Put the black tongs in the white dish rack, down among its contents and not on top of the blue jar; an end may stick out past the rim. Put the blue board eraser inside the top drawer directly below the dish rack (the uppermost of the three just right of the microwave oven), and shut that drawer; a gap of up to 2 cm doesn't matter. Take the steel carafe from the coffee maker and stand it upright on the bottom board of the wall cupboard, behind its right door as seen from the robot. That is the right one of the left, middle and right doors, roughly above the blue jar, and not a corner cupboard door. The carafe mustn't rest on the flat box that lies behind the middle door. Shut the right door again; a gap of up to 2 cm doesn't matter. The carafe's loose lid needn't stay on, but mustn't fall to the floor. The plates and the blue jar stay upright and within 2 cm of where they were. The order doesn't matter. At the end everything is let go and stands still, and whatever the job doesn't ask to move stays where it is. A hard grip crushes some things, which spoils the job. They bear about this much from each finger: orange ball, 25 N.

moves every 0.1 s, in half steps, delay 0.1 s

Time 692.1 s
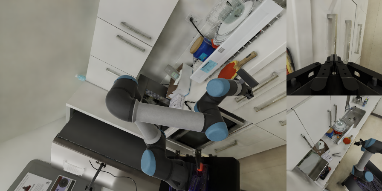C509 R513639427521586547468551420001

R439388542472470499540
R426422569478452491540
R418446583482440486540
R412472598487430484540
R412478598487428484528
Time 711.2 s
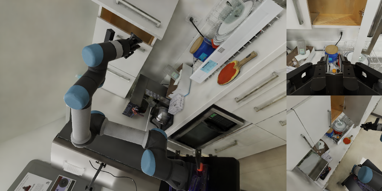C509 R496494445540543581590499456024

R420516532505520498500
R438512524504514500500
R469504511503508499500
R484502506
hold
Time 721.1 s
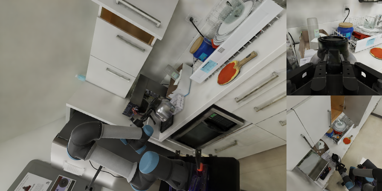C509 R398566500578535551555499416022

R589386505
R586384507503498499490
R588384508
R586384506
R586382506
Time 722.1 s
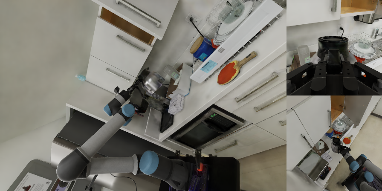C509 R438518502577536553557500418022

R582380480
R582380475502496496490
R581380473
R580380470502496496490
R580380470503496499490
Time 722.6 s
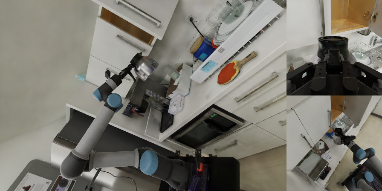C509 R457494497575535556560500420022

R587388473
R594394476501496498490
R599410485
R602420488
R606440496502498496490
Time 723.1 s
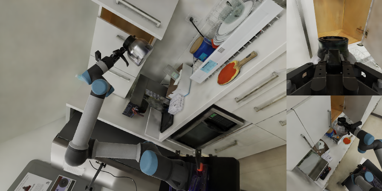C509 R478472493573536558562500421022

R608450500
R592466503
R572472504
R536482502
R513486499
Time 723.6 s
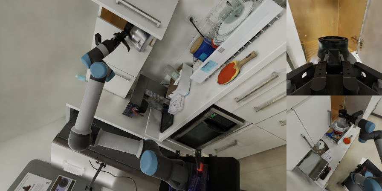C509 R499465493573535559563500422022

R499488497
R498488499
R496488498
R496490498
R496492498
R498494499
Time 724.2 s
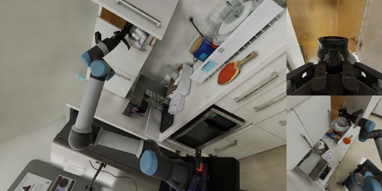C509 R500464493573535559563500422022

R498494499
R498496499
hold
hold
hold
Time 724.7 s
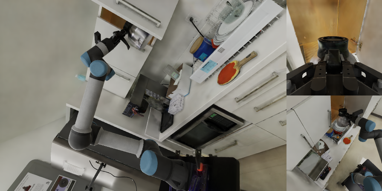C509 R500464493573534559563500422022

hold
R518502514503500497490
R538504529508500492490
R557508545509500489490
R562510549510500487490
R564512555509500489490
R563512557511500489490
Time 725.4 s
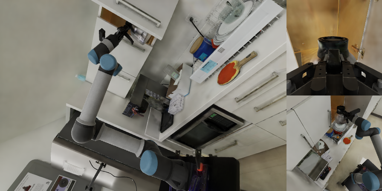C509 R509464500576525561563499422022

R563512563508500490490
R563514567508500492490
R561514571505500493490
R561514573507500494490
R559516577504500495490
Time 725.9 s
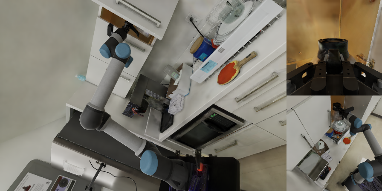C509 R523466515577515562563500422022

R557516578503500497490
R552518578
R549518575503500499490
R545520573
R544520572
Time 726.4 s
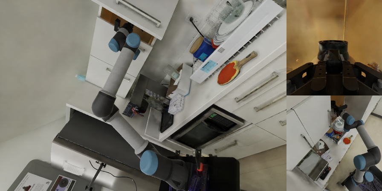C509 R534468531577512562563500422022

R540520571
R539520568
R529522549
R519524532
R508524516
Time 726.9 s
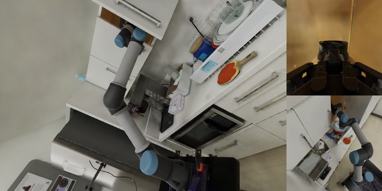C509 R542471544577511562563500422022

R507526514
R505524509
R505522509
R504522506498500504528
R504520506498500504528
